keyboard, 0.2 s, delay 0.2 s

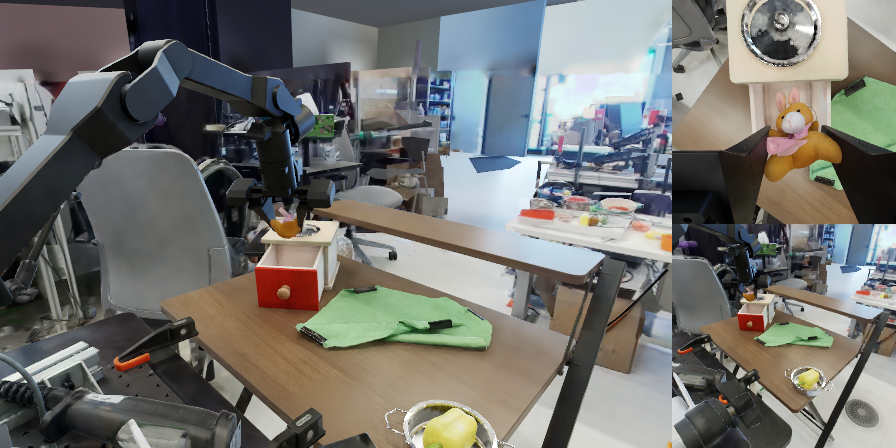R -93 208 710, 7 94 32, 99 -1 -17, 43. Camera 368, 0 28 96, 100 0 0

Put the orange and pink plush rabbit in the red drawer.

> f11 w1 k1 x26
